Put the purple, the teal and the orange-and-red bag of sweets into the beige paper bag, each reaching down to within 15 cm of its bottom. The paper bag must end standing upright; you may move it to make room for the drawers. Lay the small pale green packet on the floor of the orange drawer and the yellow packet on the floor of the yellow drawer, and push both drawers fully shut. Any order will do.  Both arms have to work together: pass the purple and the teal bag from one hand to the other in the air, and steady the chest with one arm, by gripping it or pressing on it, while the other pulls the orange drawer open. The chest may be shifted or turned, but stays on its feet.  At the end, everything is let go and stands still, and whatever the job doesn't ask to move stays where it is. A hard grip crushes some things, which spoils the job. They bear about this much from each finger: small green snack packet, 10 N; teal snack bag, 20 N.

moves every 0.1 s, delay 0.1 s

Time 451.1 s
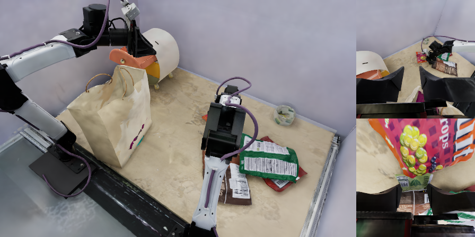C548 R544707410500594535600500500070 L478613438594519529529499404044

R499502498
R499500504502500501500
R499498511504500501500
R499496517507500501500
R499493523509500501500
R499491530512500501500
R499489536514500501500
R499481539516500500500
R499474540518499500500
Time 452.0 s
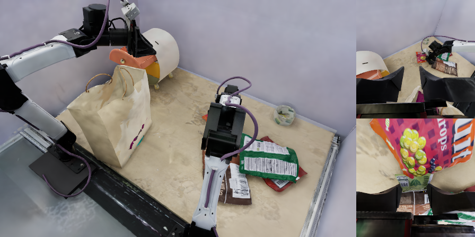C548 R544706412500593538600501498070 L478613438594519529529499404044

R500461538520499499500
R500447535521499499500
R501434532522499498500
R501421530523499497500
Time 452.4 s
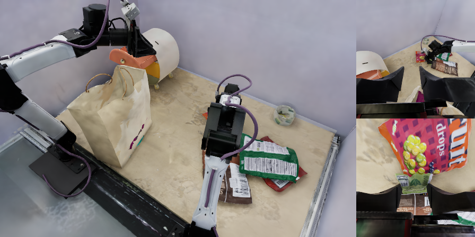C548 R543706416497590543600503499070 L478613438594519529529499404044

R490406533525505507500
R479393537527511517500
R465381542529518530500
R455374542528522539500
